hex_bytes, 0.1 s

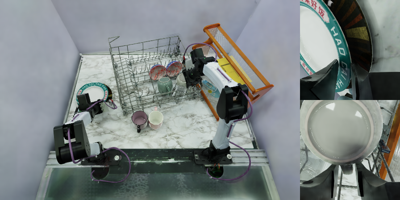R 251 832 576, -15 94 30, 91 2 41, 28. L -330 910 468, 11 74 66, 29 61 -74, 21. Camera 948, 1 87 49, 100 -1 0

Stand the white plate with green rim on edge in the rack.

800800800800800800B048028077FF800800800FFF
